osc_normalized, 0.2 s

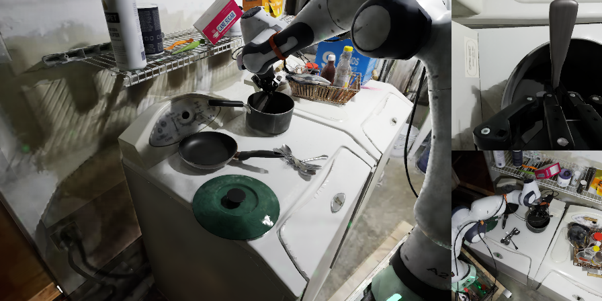R 698 -210 117, 6 -43 -90, -98 -19 3, 9. Camera 13 533 548, 64 -50 -58, -60 -80 2

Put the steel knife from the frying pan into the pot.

[0.000, 0.002, -0.045, 0.000, 0.000, 0.000, 1.00]
